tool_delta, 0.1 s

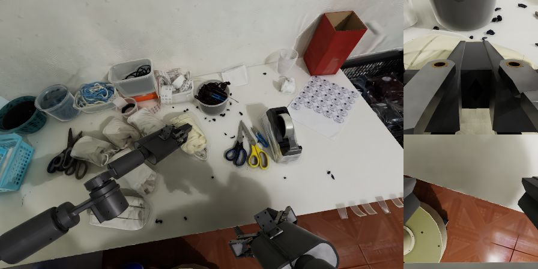R 80 497 26, -17 92 34, 89 0 45, 76. L -107 571 345, 51 51 69, 80 0 -60, 0. Camera 651, -8 87 48, 100 9 0

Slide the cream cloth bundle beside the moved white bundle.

R500500500500500500501 L498504499499500500500
